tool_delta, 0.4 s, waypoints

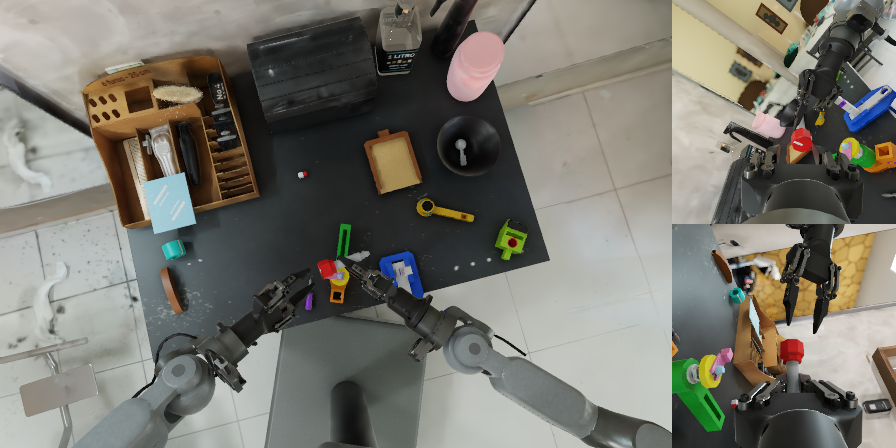R 18 964 42, -81 3 58, 5 -99 12, 17. L -49 936 2, 72 32 61, 14 80 -58, 49. Camera 1150, 1 99 12, 100 -1 0

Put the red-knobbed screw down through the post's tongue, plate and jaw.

R501504499521501513485 L499514503523501556501
